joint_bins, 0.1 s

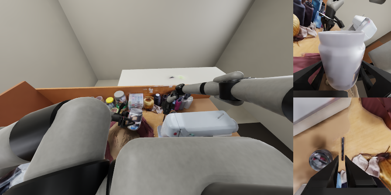R joints -60 19 -86 -53 -23 -40 -52, 455 -106 59, -23 7 -97, 36 93 -2, 17. L joints -9 76 -41 -107 58 2 -68, 345 147 144, -7 -97 -22, -78 -8 62, 86. Torso joints 659. Base. Camera 63 62 653, 70 -1 -72, -1 -100 0

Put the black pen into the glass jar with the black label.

129 127 129 130 126 127 129 50 128 128 128 128 128 128 128 129 128 128 128 128
